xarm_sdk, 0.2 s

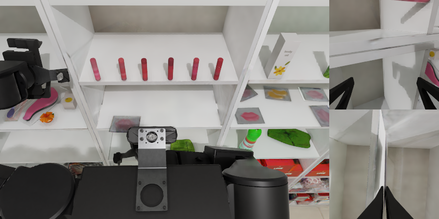R 340 85 20, 89 43 -13, 11 8 99, 3. L 338 294 338, 93 -3 -36, -36 3 -93, 99. Camera -144 -15 715, 65 -2 -76, -2 -100 1
right.set_servo_cartesian([340.2, 84.6, 19.6, 97.4, 1.2, 116.0])
right.set_gripper_position(28)
left.set_servo_cartesian([337.6, 294.0, 338.2, -110.9, 0.9, -92.0])
left.set_gripper_position(845)

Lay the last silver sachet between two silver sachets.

right.set_servo_cartesian([340.3, 85.5, 27.8, 96.3, 0.6, 116.1])
right.set_gripper_position(0)
left.set_gripper_position(844)
